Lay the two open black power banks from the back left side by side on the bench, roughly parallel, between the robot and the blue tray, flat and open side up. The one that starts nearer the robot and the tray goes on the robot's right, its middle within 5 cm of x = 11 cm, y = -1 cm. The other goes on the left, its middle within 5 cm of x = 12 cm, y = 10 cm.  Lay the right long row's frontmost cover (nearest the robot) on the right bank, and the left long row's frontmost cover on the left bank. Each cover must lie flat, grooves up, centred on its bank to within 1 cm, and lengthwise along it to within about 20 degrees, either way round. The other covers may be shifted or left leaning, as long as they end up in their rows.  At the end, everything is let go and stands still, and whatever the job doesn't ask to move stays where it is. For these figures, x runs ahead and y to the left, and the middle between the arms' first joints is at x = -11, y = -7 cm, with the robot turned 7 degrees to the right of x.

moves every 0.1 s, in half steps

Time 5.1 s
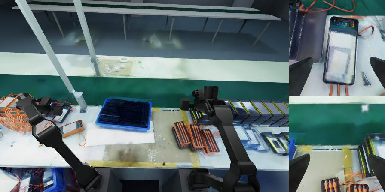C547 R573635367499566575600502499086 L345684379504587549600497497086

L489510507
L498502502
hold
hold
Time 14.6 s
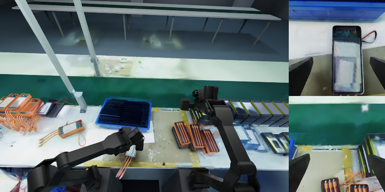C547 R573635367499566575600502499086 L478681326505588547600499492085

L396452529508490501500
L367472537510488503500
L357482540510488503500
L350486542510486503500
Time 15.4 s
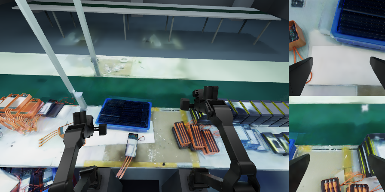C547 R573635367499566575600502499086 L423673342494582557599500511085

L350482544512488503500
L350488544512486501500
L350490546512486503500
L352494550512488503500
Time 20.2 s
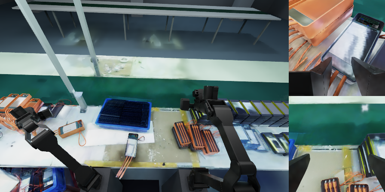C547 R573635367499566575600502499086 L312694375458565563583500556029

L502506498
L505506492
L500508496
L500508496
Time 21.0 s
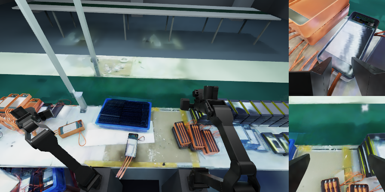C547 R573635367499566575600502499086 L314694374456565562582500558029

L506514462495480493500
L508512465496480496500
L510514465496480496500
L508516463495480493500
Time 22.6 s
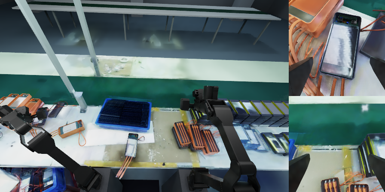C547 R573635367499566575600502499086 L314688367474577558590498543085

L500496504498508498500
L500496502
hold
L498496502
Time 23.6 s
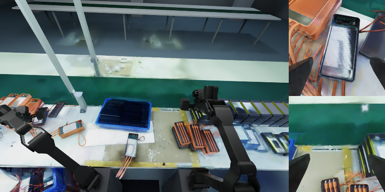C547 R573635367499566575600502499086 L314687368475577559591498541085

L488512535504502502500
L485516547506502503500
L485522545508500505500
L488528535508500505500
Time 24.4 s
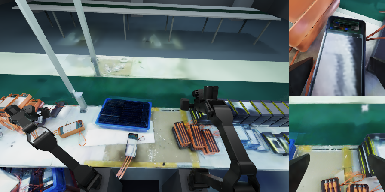C547 R573635367499566575600502499086 L311698378475574562592497540085

L500514500500500500466
L498504498500500500466
L498502498500500500480
L500502498500500500485
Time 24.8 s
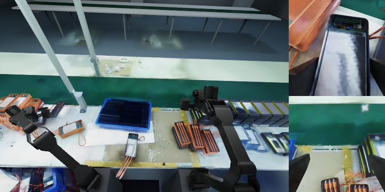C547 R573635367499566575600502499086 L311699378475574562592498540067

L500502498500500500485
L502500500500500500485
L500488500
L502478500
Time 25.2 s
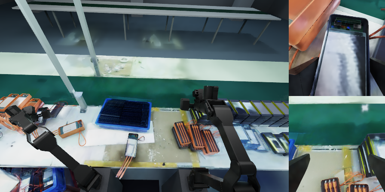C547 R573635367499566575600502499086 L311699378476574562592497540067

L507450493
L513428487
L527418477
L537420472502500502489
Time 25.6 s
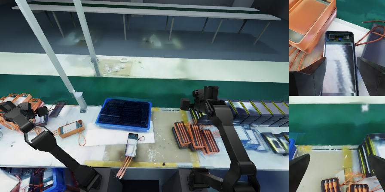C547 R573635367499566575600502499086 L315685375475574563592497540048

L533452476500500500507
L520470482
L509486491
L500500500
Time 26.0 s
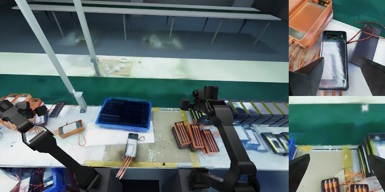C547 R573635367499566575600502499086 L318679372475574563592497540052

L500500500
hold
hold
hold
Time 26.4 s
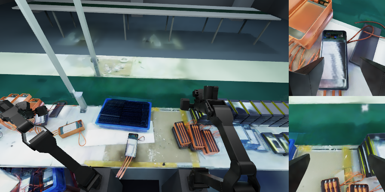C547 R573635367499566575600502499086 L319680372475574562592497540052

hold
hold
L496508504498500500534
L493518507498502498534
L482538514494502497520
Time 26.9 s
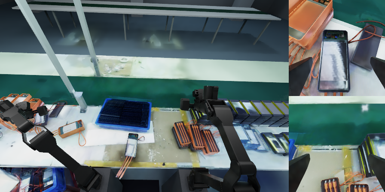C547 R573635367499566575600502499086 L317682373476575562592497539086

L476552517492504497500
L478554516494502499500
L483554512
L491548509498500500500
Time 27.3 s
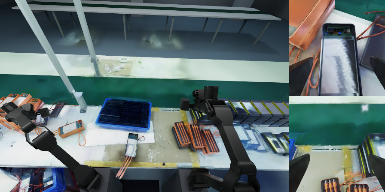C547 R573635367499566575600502499086 L314693376478577560593498538085

L494544501496502500500
L498536500
L500528500
L500514500500500500466
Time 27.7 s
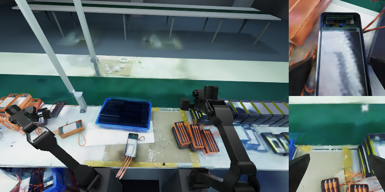C547 R573635367499566575600502499086 L314699376478578559593498537078

L500506500500500500466
L500502498500500500480
L500502500500500500489
L500502500500498498489
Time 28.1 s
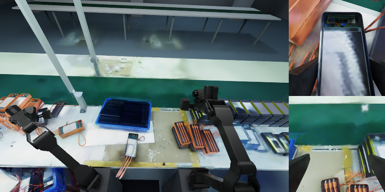C547 R573635367499566575600502499086 L314699376478578559593499537063

L500502498500498498489
L500488500
L500478498
L509450495
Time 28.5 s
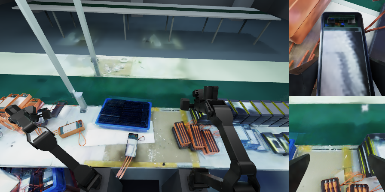C547 R573635367499566575600502499086 L314698375479579558593497537063

L513428489
L526416481
L537420472
L531446475
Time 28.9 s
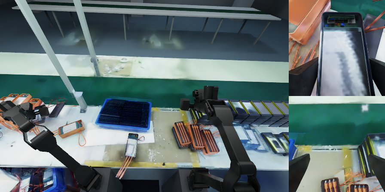C547 R573635367499566575600502499086 L320684371479579558593497538063

L520462482
L509480493
L504490498
L498492502
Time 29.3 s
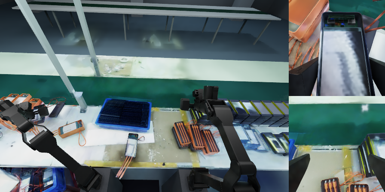C547 R573635367499566575600502499086 L322681370479579558593497538063

L498492502
L498492502
L500492502
L500494500
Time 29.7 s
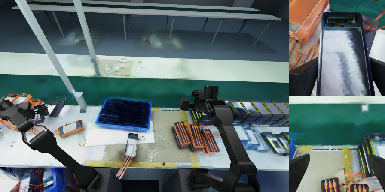C547 R573635367499566575600502499086 L321681370479578558593497538063

hold
hold
hold
hold
L510500497500502500490
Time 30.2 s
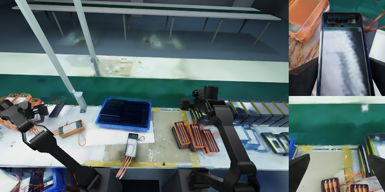C547 R573635367499566575600502499086 L322680370478578558593498538063

L523500496
L549502489500506500490
L570498486500510500490
L601498477500514500490
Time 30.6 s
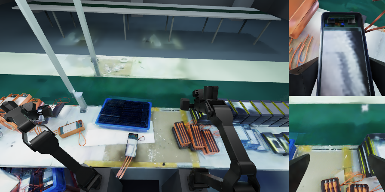C547 R573635367499566575600502499086 L333679367481578559594498533063

L622496473500516500490
L636498473500516500490
L640498471500516500490
L640498471500516500490
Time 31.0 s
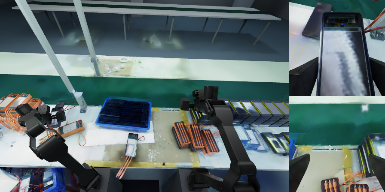C547 R573635367499566575600502499086 L360677361488578562598498522063

L642498470500518500490
L640498469500518500490
L640496469502518498490
L642498470500518498490
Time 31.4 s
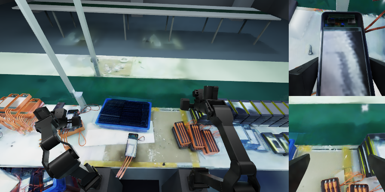C547 R573635367499566575600502499086 L388675355496577564600498509063

L640500467500516500490
L639500461500516500490
L636502457500514498490
L634504453500514498490
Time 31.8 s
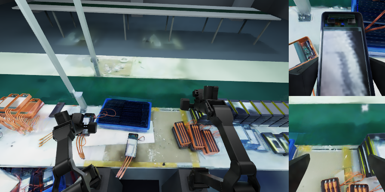C547 R573635367499566575600502499086 L415674347503577564600499498063

L633506446500512500490
L626510436500510500490
L623514429498508500490
L610526432500506500490
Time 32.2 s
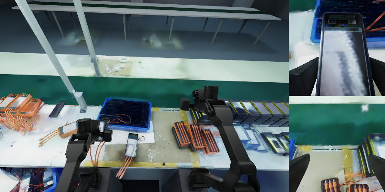C547 R573635367499566575600502499086 L440672338505571570599504489063

L603548427496504498490
L571580442490502497488
L545602457488502499488
L520586486498500504489
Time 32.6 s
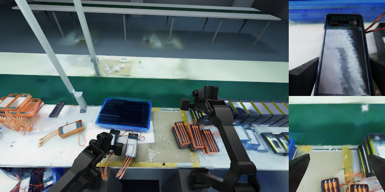C547 R573635367499566575600502499086 L453689326508577563599500487063

L516572500
L504556498
L502538498
L500526500
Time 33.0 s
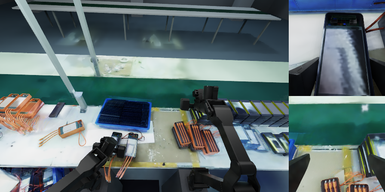C547 R573635367499566575600502499086 L455698326508576565599501487063

L498524498
L498514500
L496510498
L496508496
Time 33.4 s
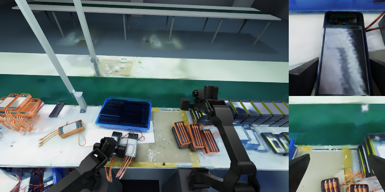C547 R573635367499566575600502499086 L455699327508574566599500487063

L496506496
L496508498
L496508498
L498506496
L498506496
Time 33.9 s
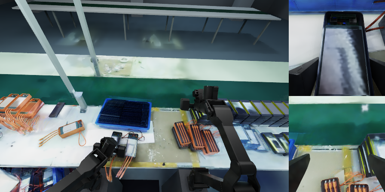C547 R573635367499566575600502499086 L455699327508574567599500488063

L498504498
L498504498
L498502498498498500523
L498502498498500500523
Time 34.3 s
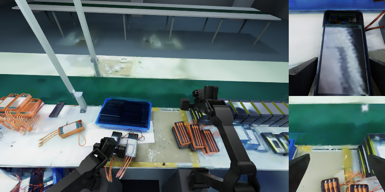C547 R573635367499566575600502499086 L455700326508575565599500488079

L498502500500500500516
L502496502
L502484504
L500472504
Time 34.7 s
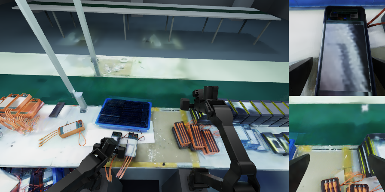C547 R573635367499566575600502499086 L454699326507576564599501488085

L504448504496500500500
L506432503494498499500
L527426495472498503500
L546430485449498506500
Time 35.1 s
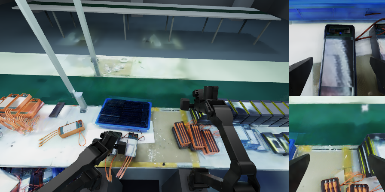C547 R573635367499566575600502499086 L458686326505584555599501489085

L554436484441498505500
L550446481441500505500
L536462488457500503500
L523474491473498503500
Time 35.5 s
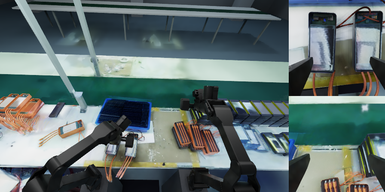C547 R573635367499566575600502499086 L467677322501598522599501489085

L509490495490498501500
L504494498
hold
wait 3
R488504497498494498500 L490494503
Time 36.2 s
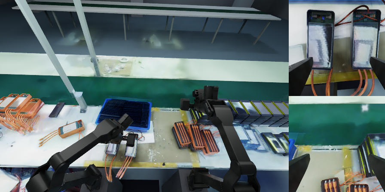C547 R573635367499566575600502499086 L467676322501598519599501490085

R477510493498486498500 L479490506
R447522486494468495500 L456480511500496500500
R426534478491454491500 L436470517
R397544468489436487500 L413458522502492500500
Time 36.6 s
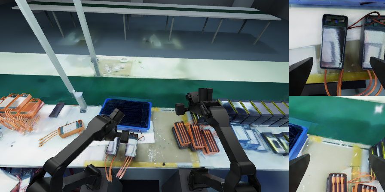C547 R561640364485570570597498524086 L457671325500598519600501493085

R381552465487426487500 L401452525504492500500
R371556461485422486500 L394452526504492500500
R371558461484422484500 L395450524502492500500
R372558459486420484500 L409456522502494500500
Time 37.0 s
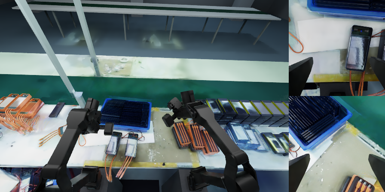C547 R536652356459579546571495571086 L437661330500598521600501498085

R372556459486420484500 L421462521502494500500
R373558464485424486500 L448476514
R375558466485428486500 L467484508
R386554477491444491500 L486494502
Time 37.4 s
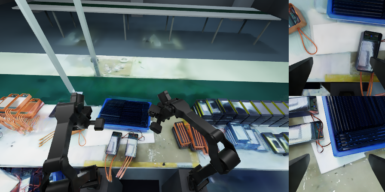C547 R511664349451586514526499597086 L428657333500598522600500501085

R398550491495460493500 L496498502
R411546504496478496500
R418544509496486498500
R443532510
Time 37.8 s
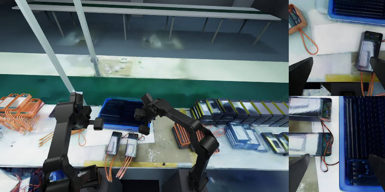C547 R493673350452588503510502599086 L427656333500598522600500500085

R463520508
R483508506
R494502503
hold
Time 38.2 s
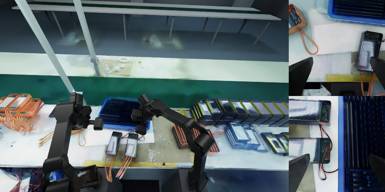C547 R490675351452588503510502599086 L427657333500598522600500500085

hold
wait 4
R496508500500500500468
R494512501502500500468
R492524499500500500482
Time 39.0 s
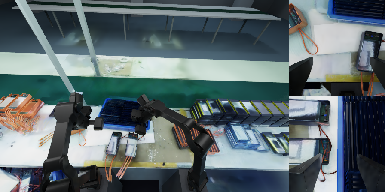C547 R489677351452588504510501599052 L427657333500598521600500500085

R490528499
R490526499
R494522499
R496522498
